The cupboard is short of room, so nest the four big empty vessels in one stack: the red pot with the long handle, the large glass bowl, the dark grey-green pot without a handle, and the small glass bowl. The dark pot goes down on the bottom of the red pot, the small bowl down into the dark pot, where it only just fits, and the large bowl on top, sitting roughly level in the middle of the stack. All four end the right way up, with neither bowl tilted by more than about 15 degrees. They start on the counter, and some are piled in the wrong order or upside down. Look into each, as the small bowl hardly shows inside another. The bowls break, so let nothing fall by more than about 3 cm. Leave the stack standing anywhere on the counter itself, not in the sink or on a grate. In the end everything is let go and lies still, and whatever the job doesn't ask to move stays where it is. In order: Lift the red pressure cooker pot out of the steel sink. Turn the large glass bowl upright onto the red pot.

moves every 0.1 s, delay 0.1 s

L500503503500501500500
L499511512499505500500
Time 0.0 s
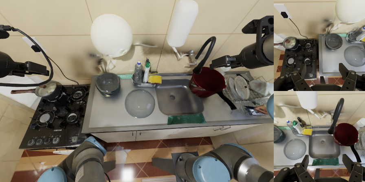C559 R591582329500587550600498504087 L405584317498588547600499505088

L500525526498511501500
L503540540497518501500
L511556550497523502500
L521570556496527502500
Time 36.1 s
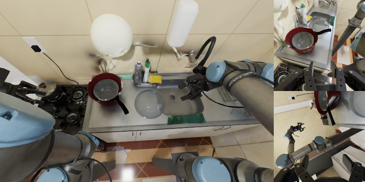C559 R552613312410535475541589479088 L385618308568571520535493407050

L479462483512486493500
L485472487510490495500
L491482492506494497500
L496492497503497499500
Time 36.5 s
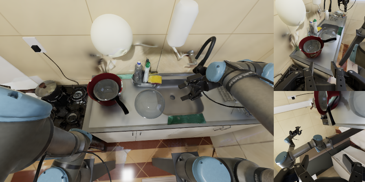C559 R552613312410535475541589479088 L379607303569561538547502412050

L499498500
hold
hold
hold
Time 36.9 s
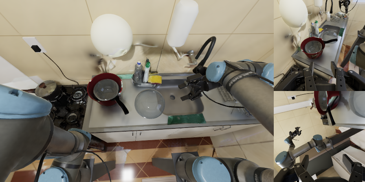C559 R553613312410535475540589478088 L378607303568561540548502413050

hold
R500501503498501501500
R498504511495505506500
R497509524492510512500
R499518538489517517500
R505529551486523519500
R513544561484530518500
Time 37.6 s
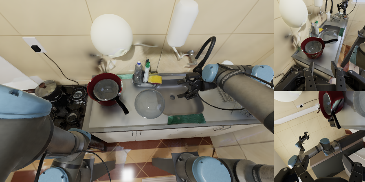C559 R552618324402515490517590461088 L378607303568561540549502413050

R523560567483534514500
R534577564482537509500
R542590556482536503500
R545596542483533497500
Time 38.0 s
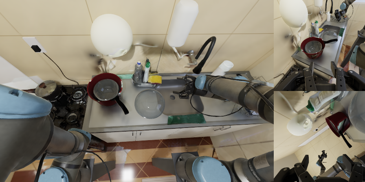C559 R564644347406503533483579442088 L378607303568561540549502413050

R542591527484527494500
R534576512486521493500
R522550504491512494500
R510523500496505497500
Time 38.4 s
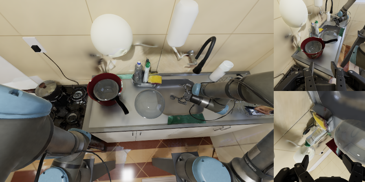C559 R577672354420518556471570435088 L378607303568561540549502413050

R503506501
hold
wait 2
R499519505499500499500
R495560514496500496500
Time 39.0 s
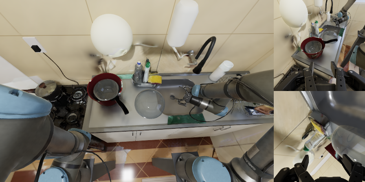C559 R577675354420519557471570435088 L378607303568561540549502413050

R491599517494500493500
R489594512494499492500
R493551503497499496500
R496514500
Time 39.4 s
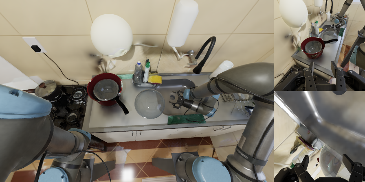C559 R575705359422530555476568430088 L378607303568561540549502413050

R497500500
R498500500
R498500499
R498500499
R498500499
hold
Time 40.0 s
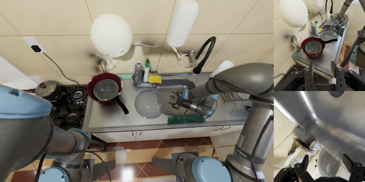C559 R575705359422529555476567430088 L378607303568561540549502413050

hold
hold
hold
R496504498 L500500500500500500538
R492507497 L500500500500500500538
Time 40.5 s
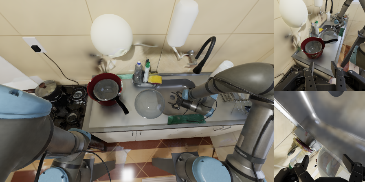C559 R574705359422529555476568430088 L378607303568561540549502413050

R490510495 L500500500500500500537
R490510495 L500500500500500500526
R489508495 L500500500500500500515
R488506496
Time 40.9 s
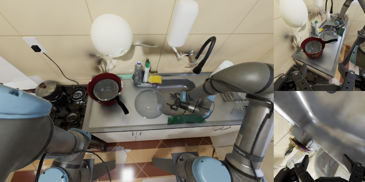C559 R570708357422529555476568430088 L378607303568561540549502413087

R488504497
R489502498
R488500499
R488499499
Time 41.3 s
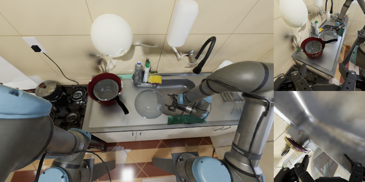C559 R566710356422529555476567430088 L378607303568561540549502413087

R488499499
R488499498
R493494499501500502500
R497488500502500504500
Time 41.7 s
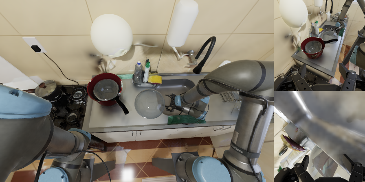C559 R562709355421529555476568430088 L378607303568561540549502413087

R501489501502500504500
R502490500502500503500
R502490500503499502500
R502489500504499502500
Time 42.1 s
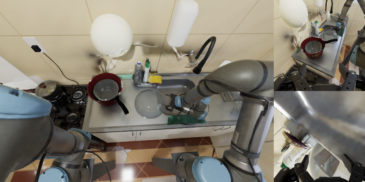C559 R561705355420524555474568432088 L378607303568561540549502413087

R501489501505499502500
R501490500505499501500
R501490500505498501500
R501492500504498501500
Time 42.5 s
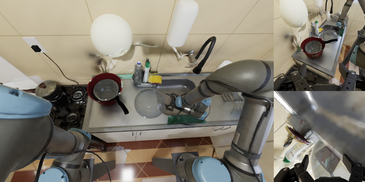C559 R561702354418519554474572436088 L378607303568561540549502413087

R501493501503499501500
R501493501503499501500
R502493500503499501500
R502494500503499501500
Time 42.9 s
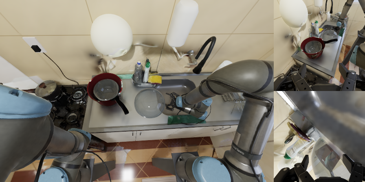C559 R560700354416516553475574438088 L378607303568561540549502413087

R502495501503500501500
R501495501
R501495500502499501500
R501496500
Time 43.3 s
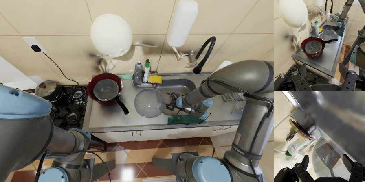C559 R560698354416513552475576440088 L378607303568561540549502413087

R501496501502499500500
R502497501
R502496501502500500500
R502496500
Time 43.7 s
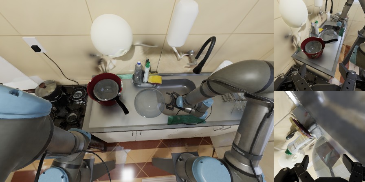C559 R560697354415512551476577441088 L378607303568561540549502413087

R502496500502500501500
R502496501
R502496501502500501500
R502497500
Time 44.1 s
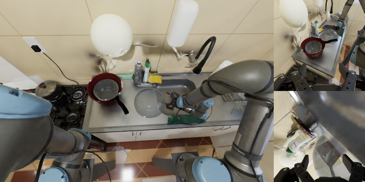C559 R560696354415511551475578442088 L378607303568561540549502413087

R502497500502499501500
R502497500
R502497501
R502498501
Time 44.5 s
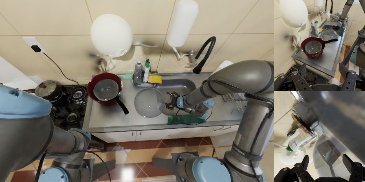C559 R559695354414509550475579443088 L378607303568561540549502413087

R502499501
R502499501
R502499501
R502500501
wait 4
R499494500504499501500
R498488499508497501500
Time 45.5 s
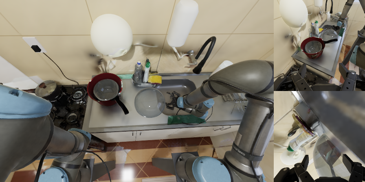C559 R560694354414508551475579444088 L378607303568561540549502413087

R496484497510496502500
R496484497509496502500
R496484496509497502500
R495484496509496500500
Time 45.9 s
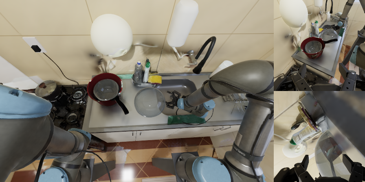C559 R559689353412500547475585453088 L378607303568561540549502413087

R494485496509496500500
R494485496509496499500
R493485495510496500494
R493484495511495499494
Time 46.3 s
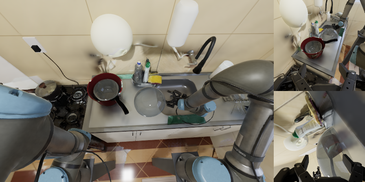C559 R558683352410496543478590463088 L378607303568561540549502413087

R492485495511495500492
R492485495510496500500
R491486494510496500495
R491486494510496500500
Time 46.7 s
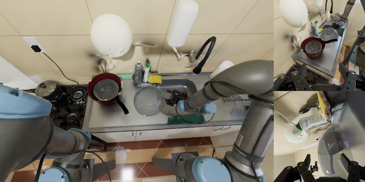C559 R556678351408490538479594474080 L378607303568561540549502413087

R492486494511496500500
R492486495512496500500
R492488495509497501490
R492490495507497501490
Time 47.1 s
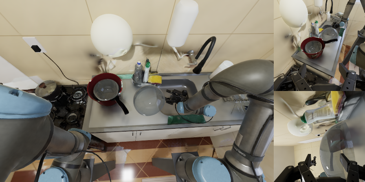C559 R553673349407485532480597488077 L378607303568561540549502413087

R493492496503498503476
R493494497502499503485
R491495497500500504473
R490495497500500503485
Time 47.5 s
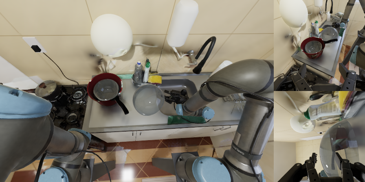C559 R551670348407481531477597490053 L378607303568561540549502413087

R493497498500499502487
R496499499
R498500499
R498501499
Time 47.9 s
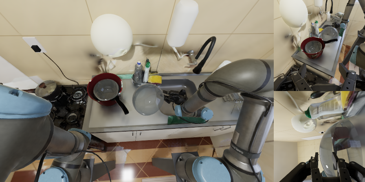C559 R550669348407479531475596490040 L378607303568561540549502413087

R498501499
R498501499
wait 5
R496496500500500503493
R492492500500500506493
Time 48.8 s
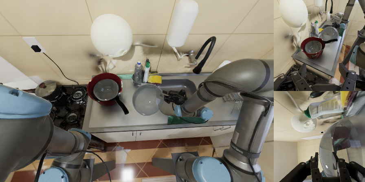C559 R549669347407478530475596490040 L378607303568561540549502413087

R489488500500500509488
R489488501501499510494
R489488501501499510489
R489488501501499511495
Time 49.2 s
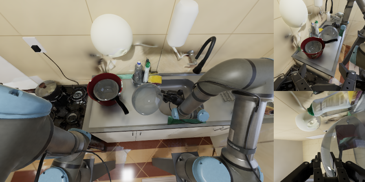C559 R545665348410467529463593491027 L378607303568561540549502413087

R493492500500500507495
R493493500500499507495
R491492501500499508495
R492492501501499507495
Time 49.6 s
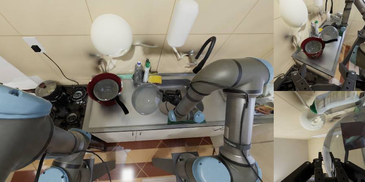C559 R542662348414458528454588491018 L378607303568561540549502413087

R494497501500500505483
R496500500501500504483
R496499500500500504483
R498498500500500501490
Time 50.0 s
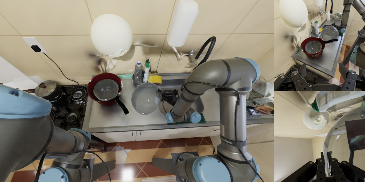C559 R540660348417452527448585493010 L378607303568561540549502413087

R499494500499500500490
R499489500500500500490
R500485500
R500485500500500500492
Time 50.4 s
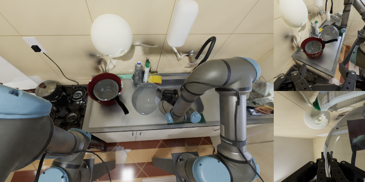C559 R540657348417452527448585492007 L378607303568561540549502413087

R501485500500500500494
R501484500500500500494
R501484501500500500494
R501484501
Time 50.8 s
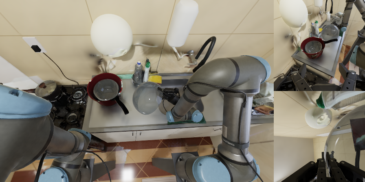C559 R539652347416453527449586492006 L378607303568561540549502413087

R501490501
R501495500
R502499501
R502499501
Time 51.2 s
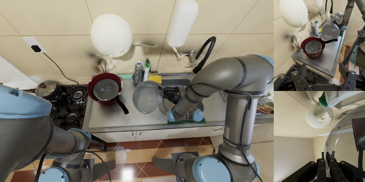C559 R540650348416452527449585492006 L378607303568561540549502413087

R501499501
R501499501
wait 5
R498491500502499499494
R491470499507496497494
R482443497513492494494
R476424492518490492494
R475419486520490491494
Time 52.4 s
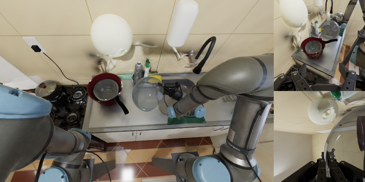C559 R535633347412455515454589500006 L378607303568561540549502413087

R480429482518491491494
R487451485512494494494
R493478492505497497494
R496495497
